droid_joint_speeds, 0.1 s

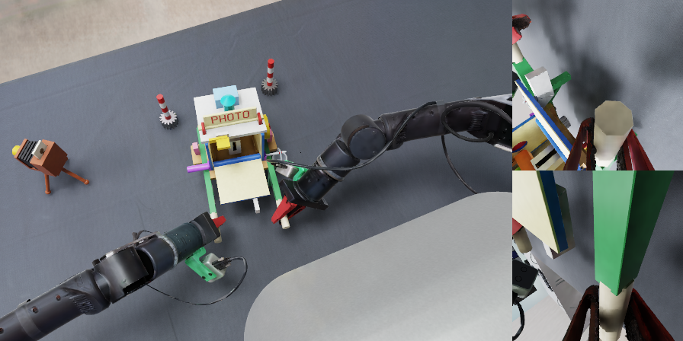R joints 14 140 -69 7 -43 63, 336 -50 80, -18 73 -66, -21 -68 -70, 14. L joints -9 134 -58 48 36 90, 386 69 77, 29 -69 -67, 8 71 -70, 14. Camera 169 79 783, 37 -16 -91, -40 -92 0

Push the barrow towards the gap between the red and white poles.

[0.05, 0.13, -0.24, 0.01, 0.07, 0.10, 1.00, -0.17, 0.12, -0.51, -1.02, -0.20, 1.04, 1.00]
